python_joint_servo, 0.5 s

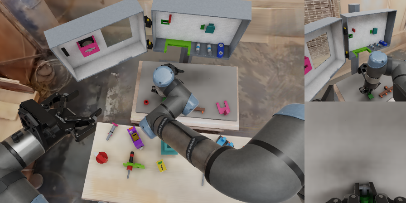R joints -45 -144 -82 -40 80 54, 649 62 792, 17 -7 -98, -18 -98 4, 18. L joints -39 -55 -142 -65 24 81, 448 284 1214, 75 -53 -41, -58 -82 0, 87. Camera 247 80 1769, 35 5 -94, 5 -100 -3
right.servo_j([-0.791, -2.507, -1.432, -0.697, 1.402, 0.943])
right.gripper.move(0.018)
left.servo_j([-0.681, -0.957, -2.481, -1.126, 0.427, 1.407])
left.gripper.move(0.087)

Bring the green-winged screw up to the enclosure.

right.servo_j([-0.790, -2.464, -1.440, -0.735, 1.402, 0.944])
right.gripper.move(0.000)
left.servo_j([-0.758, -0.968, -2.532, -0.906, 0.477, 1.149])
left.gripper.move(0.047)
